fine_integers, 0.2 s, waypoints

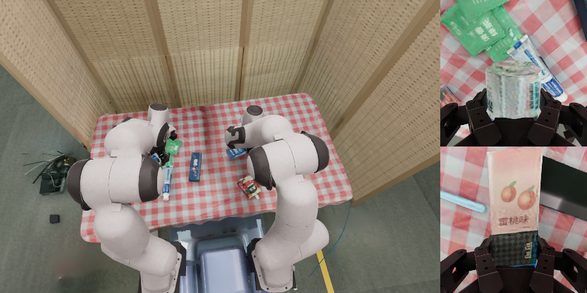R 530 -174 65, 1 1 -100, -91 -41 -1, 51. L 438 281 128, -26 20 -95, -64 -77 1, 64. Camera -96 -2 1202, 49 -3 -87, -4 -100 1
53027,-17430,6475,-26214,17042,11,5104,43782,28063,12824,-28251,10223,4751,6390

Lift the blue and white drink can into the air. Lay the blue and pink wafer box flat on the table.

51073,-10033,5436,-24483,19643,6,1126,44536,22998,16017,-30555,-218,7692,2366
